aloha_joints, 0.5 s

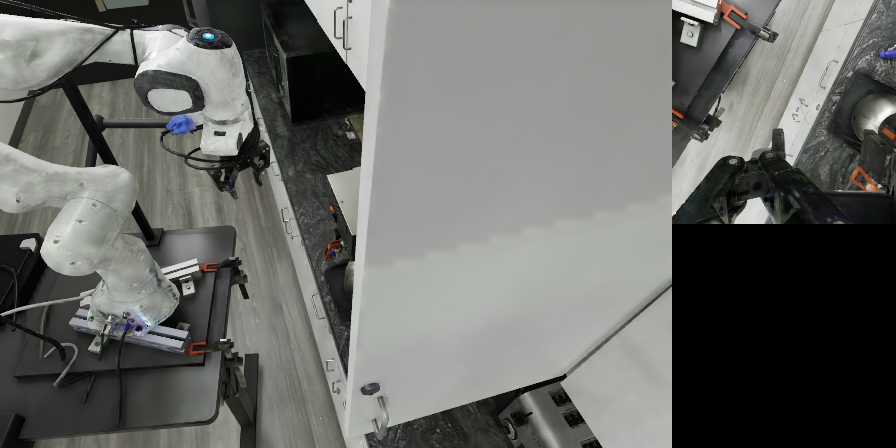R joints -8 -51 19 -154 18 105 54, 290 93 540, 0 5 -100, 82 57 3, 60. Camera 438 -577 1162, 5 66 -75, 100 -8 0
[-0.134, -0.884, 0.331, -2.696, 0.312, 1.836, 0.935, 0.68]

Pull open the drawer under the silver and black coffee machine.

[-0.215, -0.823, 0.403, -2.810, 0.498, 2.018, 1.233, 0.54]
